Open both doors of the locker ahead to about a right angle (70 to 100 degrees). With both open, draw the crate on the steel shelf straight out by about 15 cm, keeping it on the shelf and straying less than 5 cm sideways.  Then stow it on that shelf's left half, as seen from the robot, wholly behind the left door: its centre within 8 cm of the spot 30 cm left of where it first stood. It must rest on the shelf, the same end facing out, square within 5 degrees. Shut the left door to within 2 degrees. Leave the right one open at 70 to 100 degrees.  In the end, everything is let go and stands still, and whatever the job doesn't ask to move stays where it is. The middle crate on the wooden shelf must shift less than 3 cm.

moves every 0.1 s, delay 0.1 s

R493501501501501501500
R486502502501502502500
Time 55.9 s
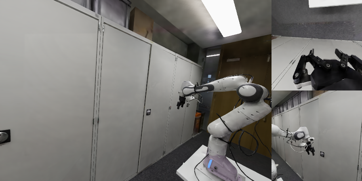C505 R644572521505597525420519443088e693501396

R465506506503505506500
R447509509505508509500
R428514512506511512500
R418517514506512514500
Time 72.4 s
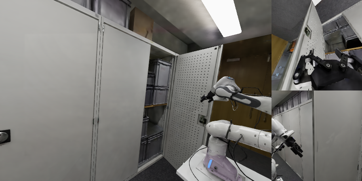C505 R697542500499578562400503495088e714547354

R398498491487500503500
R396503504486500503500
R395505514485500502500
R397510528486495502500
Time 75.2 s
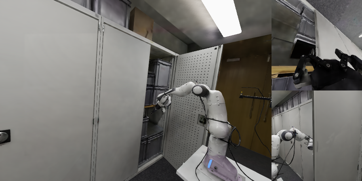C505 R562609555442580516469496405088e652507454

R476514516505491508500
R483506514503495506500
R489501513502498505500
R492498511501500504500
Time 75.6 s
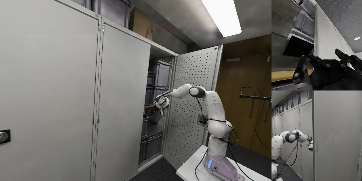C505 R557615556437577513480500402088e649511460

R494497510500501504500
R495498509499501504500
R495499509499501504500
R496500508500501503500
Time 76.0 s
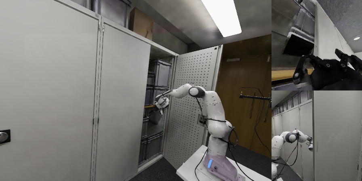C505 R556614557436576513480500402088e649512460

R497501507
R498501503
hold
hold
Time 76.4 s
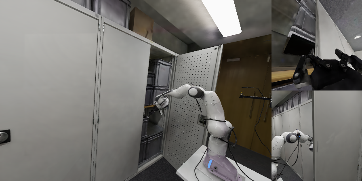C505 R555614559434574514479500402088e648513462

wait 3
R495502504
R489504509500499499500
R477509519500497499500
R466515527500496499500
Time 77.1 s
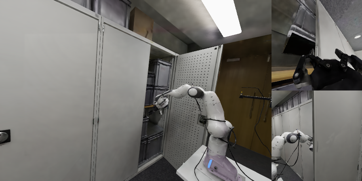C505 R553614560434574514480500402088e648514463

R460519530499495498500
R456522530499495498500
R458519517499495498500
R460515506499496498500
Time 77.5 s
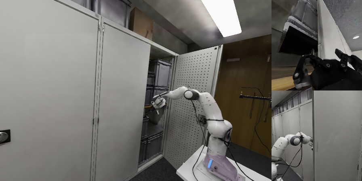C505 R544617566432573510485500401088e643521469

R465510493499497498500
R469506485499497497500
R483503482499498497500
R496501482500498497500
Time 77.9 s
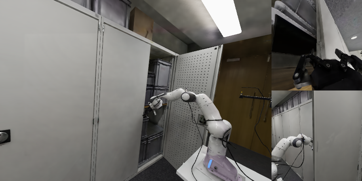C505 R534620564432573507489500401088e638527472

R508501484500499497500
R517500482500499497500
R523498475500499497500
R528495469
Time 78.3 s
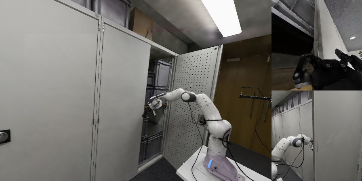C505 R532620562432573506491499400088e638526471

R531490463
R533486459
R535481454501499498500
R537478450
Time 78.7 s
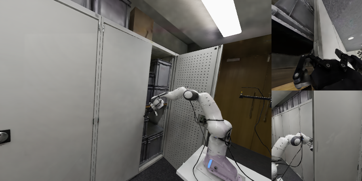C505 R538619555432573504492499400088e642520468

R540474444501498498500
R542472439
R545469430501497498500
R547467423501497499500
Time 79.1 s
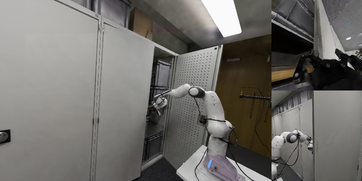C505 R545613544431572504494499400088e649511459

R548465417500497499500
R548463413
R547463411
R546463411
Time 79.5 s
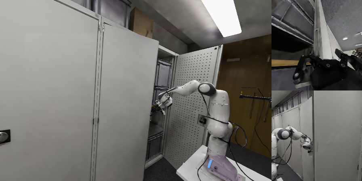C505 R553603526431572502496500400088e658501442

R542464410500500499500
R539465410
R535465410
R532465410499501500500
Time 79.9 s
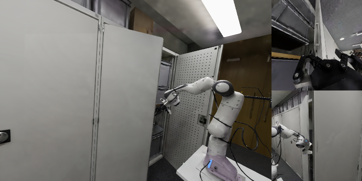C505 R561592504430572502498501400088e670496420

R529466410
R527466411
R524467412
R522468413
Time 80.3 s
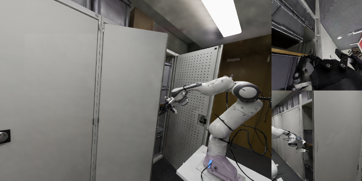C505 R565582481429571501499500400088e684499398

R520472414500501498500
R518476416
R516484417
R514491420501502497500
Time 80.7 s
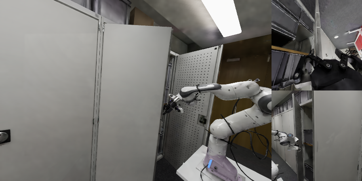C505 R565571456429570499501499400088e699509381

R510498422501502497500
R507503424501503497500
R502505426500503498500e534540479
R498505427500503498500
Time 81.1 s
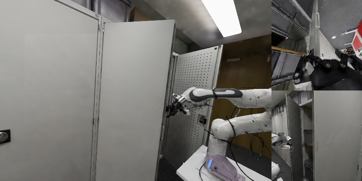C505 R564569430430571498503500400088e711521372

R492504428500503499500
R486501429499503500500
R480499432499504501500
R476497436499504501500
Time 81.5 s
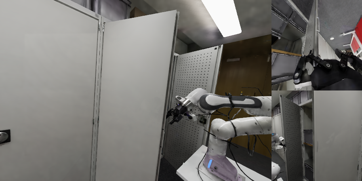C505 R561571407432573498504501400088e716528368

R473496442499504502500
R471495448499504502500
R469495455498504502500e478493492
R467496460498504501500e474490493
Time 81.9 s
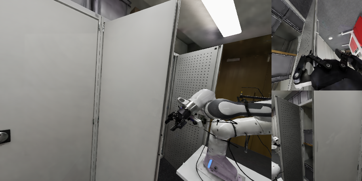C505 R555571386431573498504502400088e714531365

R467496465498503501500
R468496468498503501500
R469496472498503501500
R471496474498503501500
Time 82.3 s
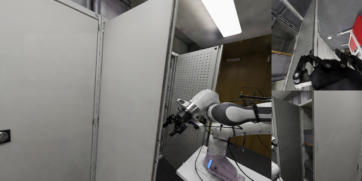C505 R548571373431573498504501400088e708530361

R476496481499503501500
R481495488499504501500
R487495496499504501500
R491495502500504501500
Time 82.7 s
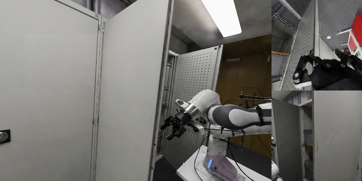C505 R542571366431573497504500400088e703530359

R494496505500503501500
R496497506500503501500
R496497506500503501500
R496497507500503501500
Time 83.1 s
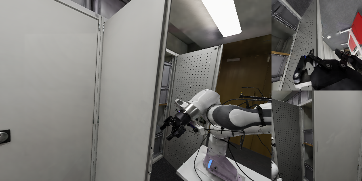C505 R541571365431572497504500400088e702530359

R497498506
R498499504
R499500502
hold
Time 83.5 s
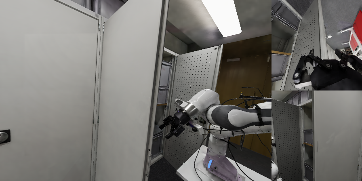C505 R540570367430572499502500400088e702529360

hold
hold
hold
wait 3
R507500505500501500461
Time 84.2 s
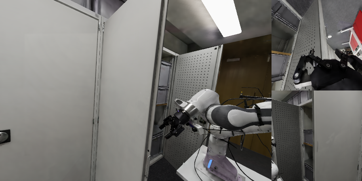C505 R540570366431572499502500400088e702528360

R514500509500501500461
R526496524500502500464
R538493538501503500473
R541486557503499497482
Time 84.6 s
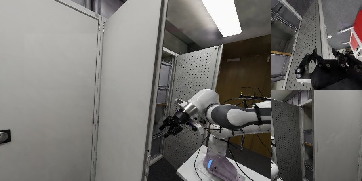C505 R542569369430572499500499400062e703528361

R540481568506493493491
R534475580507488489500
R528473586508484487500
R520477589507483487500
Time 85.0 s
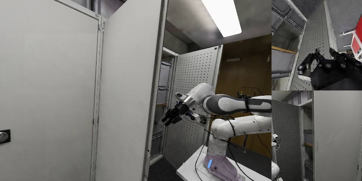C505 R550562390434575502504506400048e708525366

R513483589506482487500e474456537
R503494589505482487500e463452541
R496500588504482487500
R488508586504484488500
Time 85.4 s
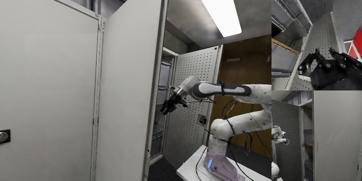C505 R555556419443582502517514403048e702515374

R483513586504485489500
R480519584504486490500
R477522583504486491500
R474525583504487492500
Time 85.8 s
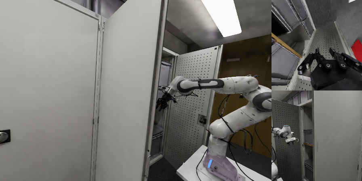C505 R552561447452588502529518406048e687504387

R471528583504488493500
R469531582504488494500
R468533582504488495500
R468536581504488495500
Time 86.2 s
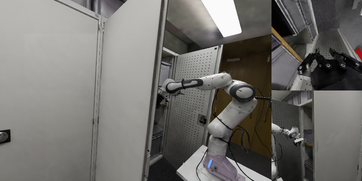C505 R546570474459591505538522410048e672498405

R469538581504488495500
R471539579504488494500
R472539577504489495500
R474539573507492497500
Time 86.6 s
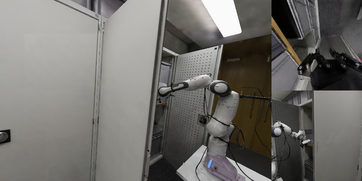C505 R540582499465593508547525415048e660498428

R477539570510495500500
R482541567512497501500
R486542563513499501500
R490545560514501501500
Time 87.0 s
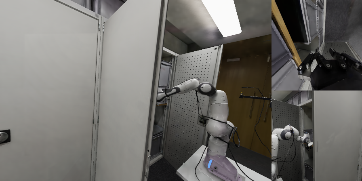C505 R536595522465592517551534421048e653504447

R491547559515502502500
R493548557516502502500
R495549557517502502500e467530524
R496545553516502501500
